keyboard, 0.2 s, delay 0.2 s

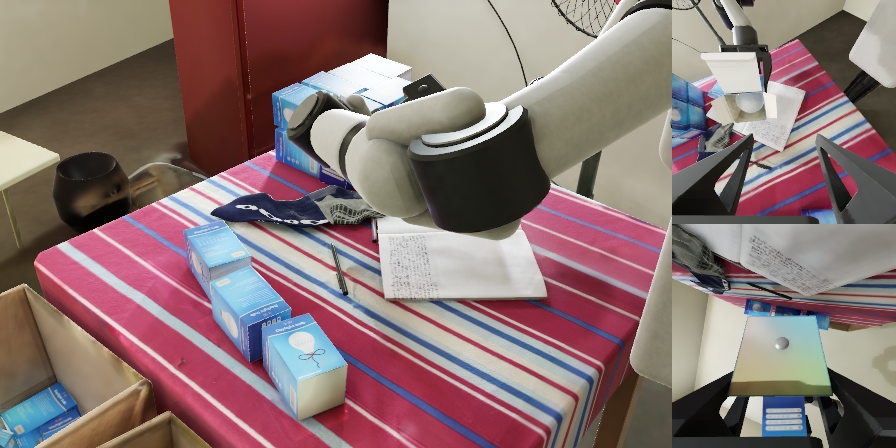R 191 602 1008, -82 41 -40, 50 20 -84, 66. L 108 518 869, 64 67 37, 39 13 -91, 74. Camera 755, 0 56 83, 100 0 0

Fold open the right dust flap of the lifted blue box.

R> d7 f1 w8 e2 l3 x3 L> a8 s18 x1
